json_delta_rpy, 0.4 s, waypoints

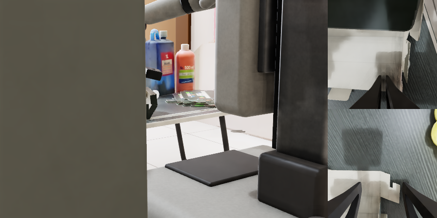R 546 -16 19, 1 16 -99, 92 -38 -6, 53. L 414 40 15, 2 -24 -97, -92 37 -11, 5. Camera -611 626 247, 81 -56 -18, -57 -82 0

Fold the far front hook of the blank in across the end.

{"right": {"position": {"x": -8.4, "y": 3.1, "z": 7.6}, "rotation": {"roll": 0.0, "pitch": 0.3, "yaw": -0.1}, "grip": 0.60}, "left": {"position": {"x": -2.6, "y": 0.8, "z": -2.9}, "rotation": {"roll": -0.2, "pitch": 0.4, "yaw": 0.0}}}
